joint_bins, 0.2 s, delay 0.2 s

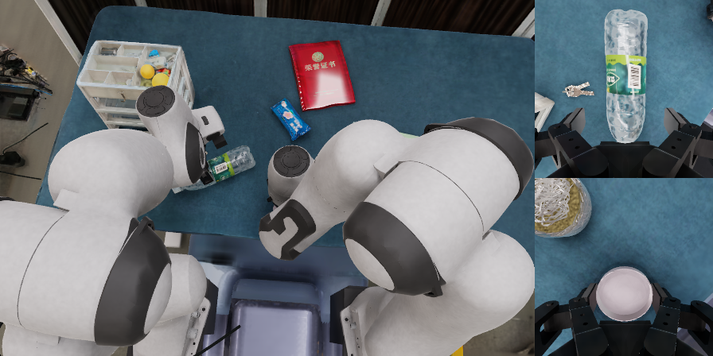R joints 47 10 -2 -164 2 173 49, 253 -10 17, 0 0 -100, -79 -61 0, 56. L joints 10 -16 -21 -170 -27 157 29, 330 204 109, 6 -9 -99, -87 -49 0, 85. Camera -48 15 1077, 34 2 -94, 7 -100 0

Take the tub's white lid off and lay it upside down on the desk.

128 128 128 128 128 128 128 65 128 128 128 128 128 128 128 254
